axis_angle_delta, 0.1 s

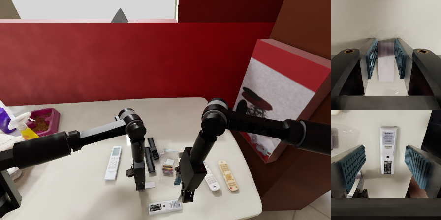R 371 -49 115, -3 19 -98, -99 -17 0, 54. L 440 115 19, -1 7 -100, 99 17 0, 24. Base. Camera 108 1 730, 77 0 -64, 0 -100 0

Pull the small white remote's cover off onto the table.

right position: 0.2 0.0 0.5; rotation: 0.03 -1.00 -0.03 0.3; gripper: 5.6
left position: 0.0 0.0 0.0; gripper: 1.8
base: 0.0 0.0 0.0
